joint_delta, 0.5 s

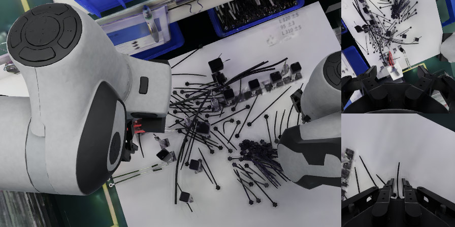R joints 14 16 5 -151 -3 166 23, 398 -90 22, 0 1 -100, -73 -68 -1, 17. L joints -1 -41 0 -154 0 113 46, 330 229 312, 0 1 -100, -100 4 0, 85. Camera 174 49 955, 25 18 -95, 5 -98 -17

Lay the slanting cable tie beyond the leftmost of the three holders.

R508526491512489512521501
